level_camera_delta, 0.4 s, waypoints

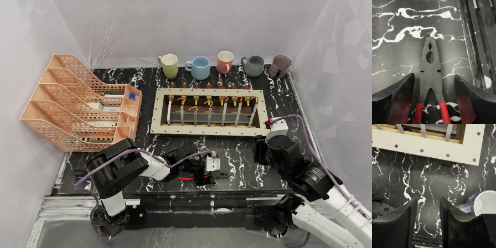R 248 685 301, -11 58 81, 99 1 13, 32. L 96 828 246, 90 44 -8, -9 0 -100, 55. Camera 847, -2 86 51, 100 2 0

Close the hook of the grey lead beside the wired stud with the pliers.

R499499501499499500499 L502505505502498499460
